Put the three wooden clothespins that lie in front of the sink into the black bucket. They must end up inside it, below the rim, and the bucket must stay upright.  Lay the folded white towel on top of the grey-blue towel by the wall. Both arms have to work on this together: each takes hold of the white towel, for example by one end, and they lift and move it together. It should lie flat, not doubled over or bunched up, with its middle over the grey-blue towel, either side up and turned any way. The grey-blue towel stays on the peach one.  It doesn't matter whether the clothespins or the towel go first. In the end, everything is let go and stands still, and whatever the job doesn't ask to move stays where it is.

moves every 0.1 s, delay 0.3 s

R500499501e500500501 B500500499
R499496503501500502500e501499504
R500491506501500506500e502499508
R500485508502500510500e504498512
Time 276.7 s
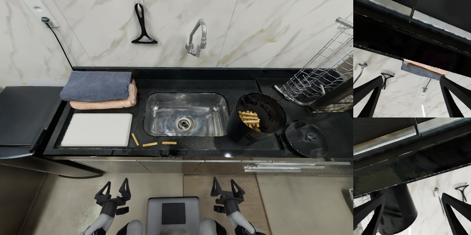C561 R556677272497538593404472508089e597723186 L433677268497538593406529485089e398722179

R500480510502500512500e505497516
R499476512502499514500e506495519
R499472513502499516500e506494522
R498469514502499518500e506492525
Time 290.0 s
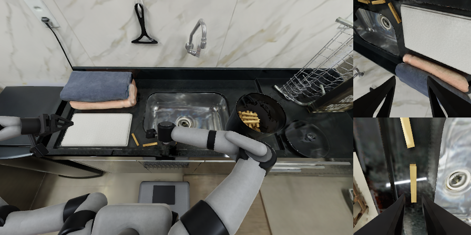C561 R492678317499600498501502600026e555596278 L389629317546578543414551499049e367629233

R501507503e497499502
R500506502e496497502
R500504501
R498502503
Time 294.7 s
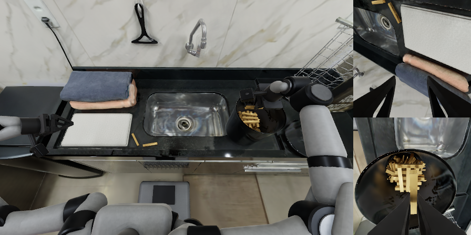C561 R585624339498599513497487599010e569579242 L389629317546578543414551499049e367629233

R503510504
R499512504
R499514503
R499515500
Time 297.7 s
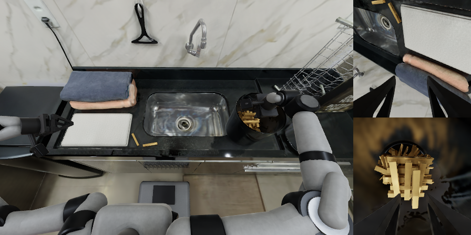C561 R594639341499599511496489599049e570583246 L389629317546578543414551499049e367629233

R460496493498494502507
R465502492497495502500
R478499495499497502500
R475497496500497502500
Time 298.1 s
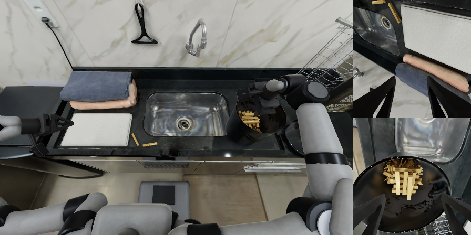C561 R580625340498599512489488599089e569579243 L389629317546578543414551499049e367629233

R470502494499498502500
R462504493498496502500
R474500497500497501500
R475501498500497501500
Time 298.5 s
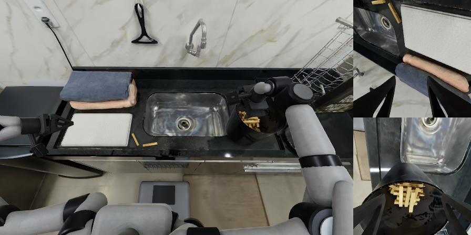C561 R570626337496600509486491599089e568578241 L389629317546578543414551499049e367629233

R468505497499497502500
R460509496499495502500
R472504498500496501500
R474505498499497502500
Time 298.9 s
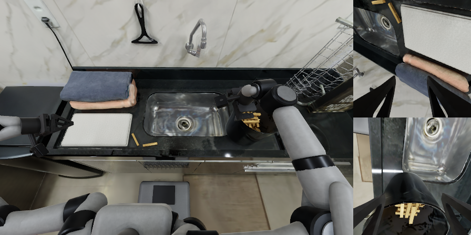C561 R559628335495600507482492598089e568578239 L389629317546578543414551499049e367629233

R469508497499497502500
R461512496498495502500
R471506498499496502500
R474506498500497502500
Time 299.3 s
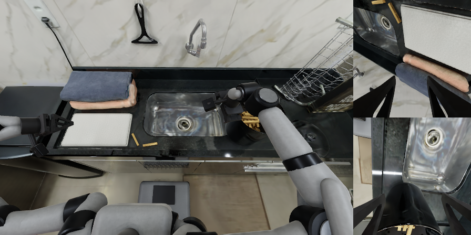C561 R550631334494600506479493597089e567577240 L389629317546578543414551499049e367629233

R470509497499498501500
R462513495498496501500
R471508497499496502500
R474507497499497502500
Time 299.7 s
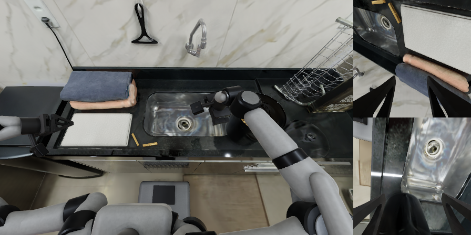C561 R537636333492600504474494596089e567578242 L389629317546578543414551499049e367629233

R471510497499498501500
R461514494498496502500
R471509495498496502500
R475508497499497501500
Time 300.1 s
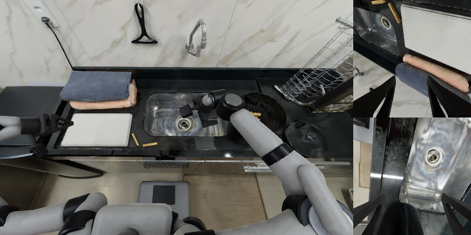C561 R527640332491600503471495596089e566578246 L389629317546578543414551499049e367629233

R470512497499498501500
R461515494498495502500
R472511494497496502500
R475511495498498501500
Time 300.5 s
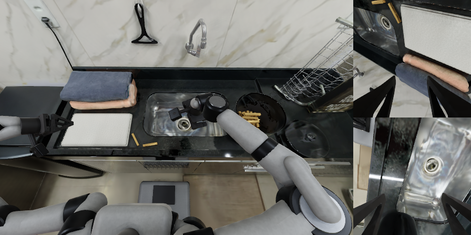C561 R516644331490600502468495595089e564578251 L389629317546578543414551499049e367629233

R470513495498498501500
R461516492497495501500
R473511493498497501500
R475511494498498502500
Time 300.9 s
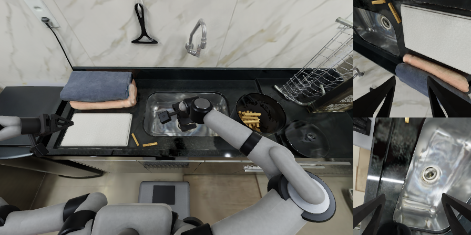C561 R505648331489599501465495593089e562579257 L389629317546578543414551499049e367629233

R470512495498498502500
R462516494497496501500
R474510495498497501500
R475510495498497501500
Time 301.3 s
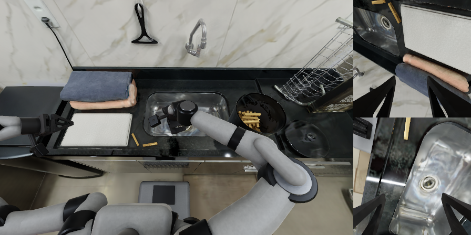C561 R494653329488599499461496592089e558581264 L389629317546578543414551499049e367629233

R472512497498498501500
R463515494497496501500
R475510496498498501500
R476509497499498501500
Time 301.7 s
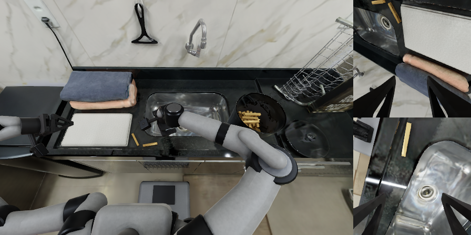C561 R482657327488599497457497590089e554583271 L389629317546578543414551499049e367629233

R472511498499499501500
R463514495498497502500
R475510496498497501500
R477510497498498501500
